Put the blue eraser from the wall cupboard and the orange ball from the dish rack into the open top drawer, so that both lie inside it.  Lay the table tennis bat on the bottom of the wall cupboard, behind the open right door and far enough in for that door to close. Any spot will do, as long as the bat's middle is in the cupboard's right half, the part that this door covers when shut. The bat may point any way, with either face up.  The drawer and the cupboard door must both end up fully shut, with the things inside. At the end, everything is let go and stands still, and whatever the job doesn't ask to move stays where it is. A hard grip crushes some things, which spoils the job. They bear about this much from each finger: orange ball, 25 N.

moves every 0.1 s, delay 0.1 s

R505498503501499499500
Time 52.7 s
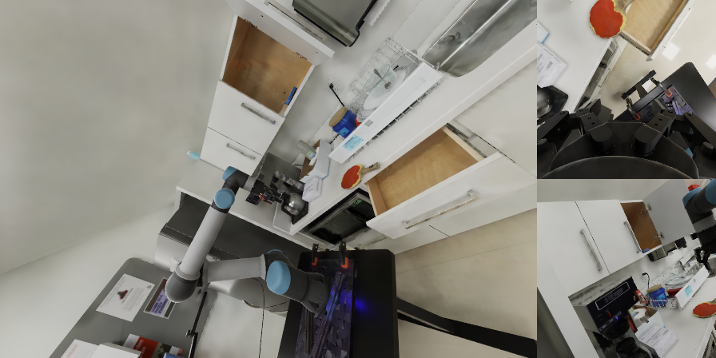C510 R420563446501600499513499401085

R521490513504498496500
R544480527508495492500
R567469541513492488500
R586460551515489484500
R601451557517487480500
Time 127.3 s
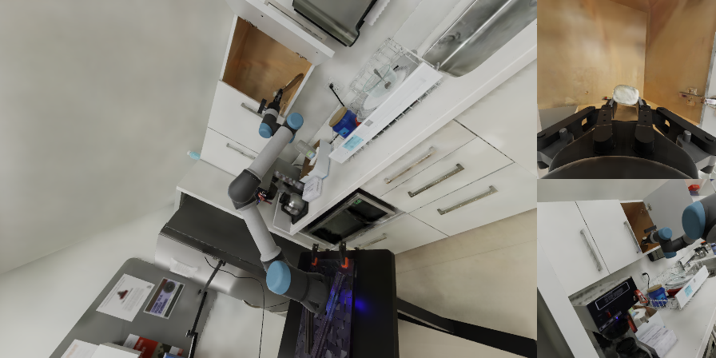C510 R536499534575491565565500424032

R512509510
R512509510499500501490
R512509510
R511509509499500502490
R510509509
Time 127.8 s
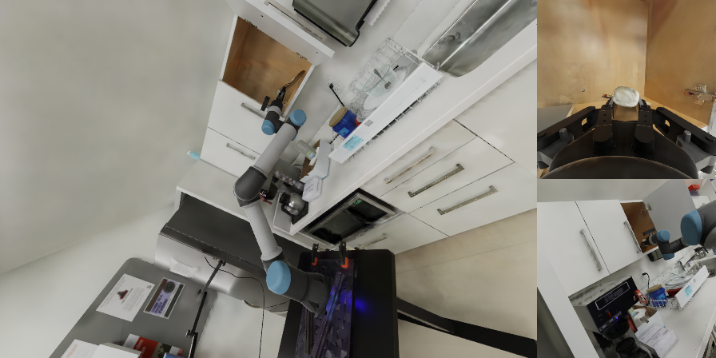C510 R541503539576493565565500424032

R509508508499500502490
R506506506
R505507504497499503490
R504509503496499505490
R504511503495500506490
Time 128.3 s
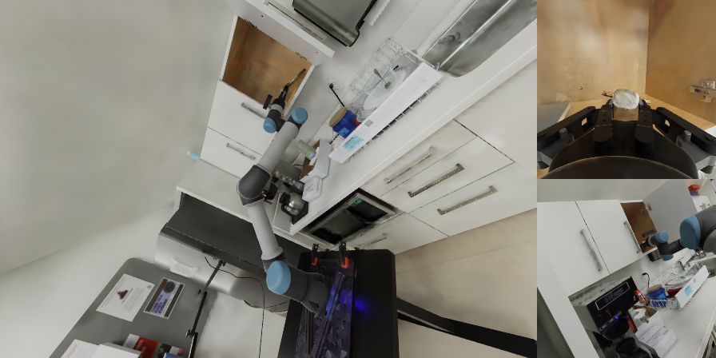C510 R544506542575498566566500425032

R503508502496500505490
R501505501496500505490
R500504500496500505490
R499503499496500505490
R499503499497500504490
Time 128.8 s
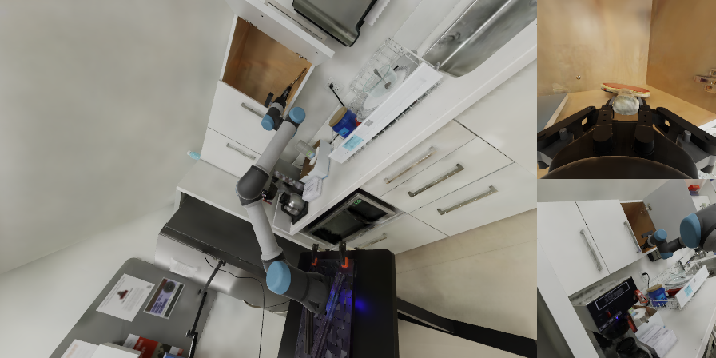C510 R545510542575509565565500424032

R499502500497500504490
R499502499497500503490
R499501499497500503490
R499500499
R499499499499500502490
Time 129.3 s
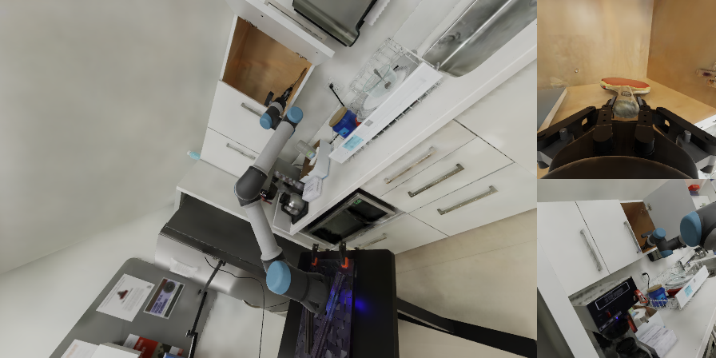C510 R545512543575515565566500425032

R499499499498500502490
R499500499498500503490
R499500499498500502490
R499499499499500502490
R499499499498500502490
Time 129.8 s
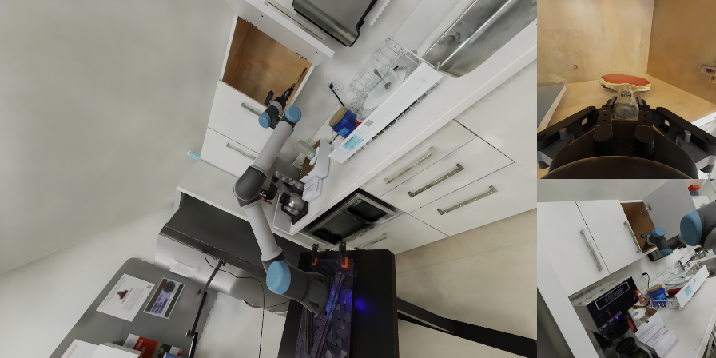C510 R545513543574520564566500425031

R499499500498500503490
R499499500
R499499499499500502490
R499500499498500502490
hold
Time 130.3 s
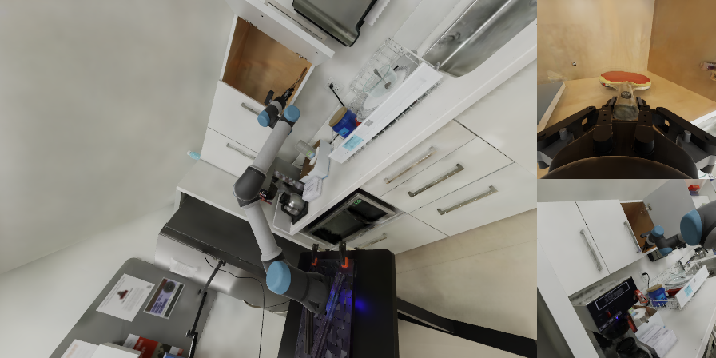C510 R546515543573525564566500425031

hold
R499497499
R499497499
R499497499
R499498500
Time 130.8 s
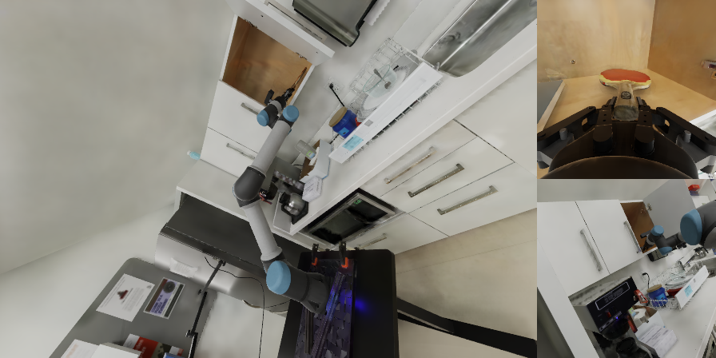C510 R546515543573526563566500425031

hold
hold
hold
R500499500500500500527
R500500500500500500527
R500500500500500500527
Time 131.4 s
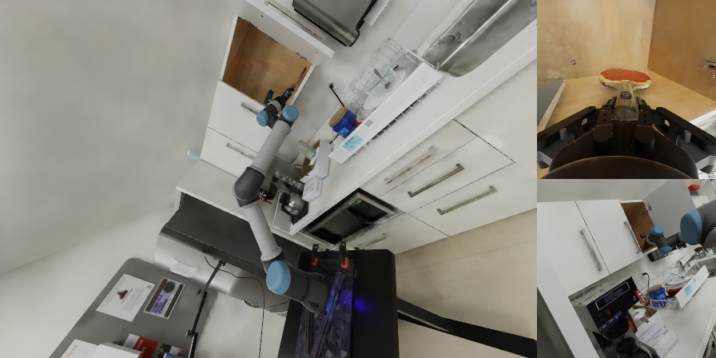C510 R545514543573526563566500425035

R500499500500500500520
R500499500500500500509
hold
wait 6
R494489494
R487478489
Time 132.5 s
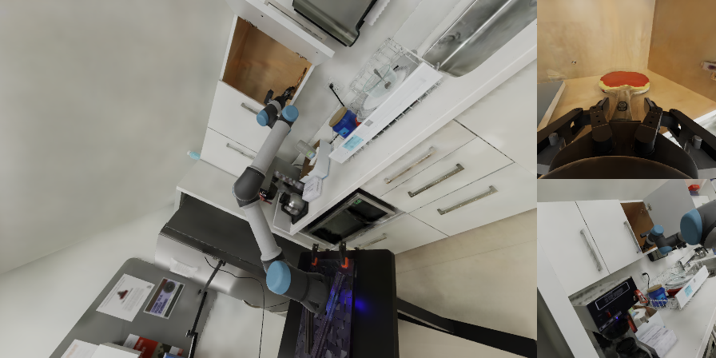C510 R545514542573526563566500425058

R483471479498500502500
R483472473497500504500
R484472464495500506500
R483472460495500507500
R483472457494500508500
